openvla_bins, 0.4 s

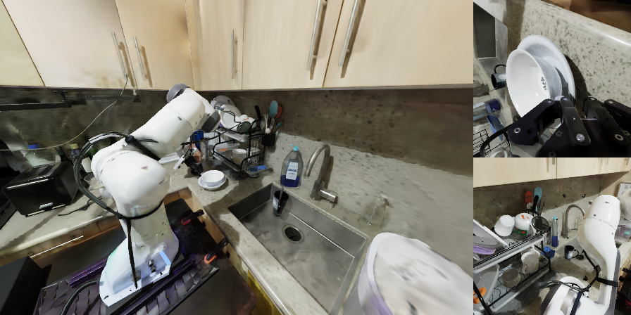R -236 137 953, 61 79 -2, -62 49 61, 20. Camera 561, 1 -91 -42

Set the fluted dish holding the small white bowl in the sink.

127 129 129 128 128 129 54
